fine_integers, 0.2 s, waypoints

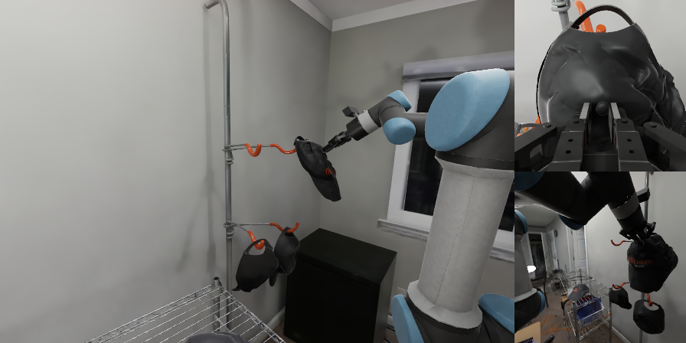R 556 -243 491, 80 12 -58, 14 -99 -1, 17. Camera 59 636 576, 70 -69 -18, -70 -71 1
55614,-24330,49060,-27303,-1830,-13973,1654

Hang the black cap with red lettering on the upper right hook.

57031,-23918,46308,-26744,-1796,-14982,2
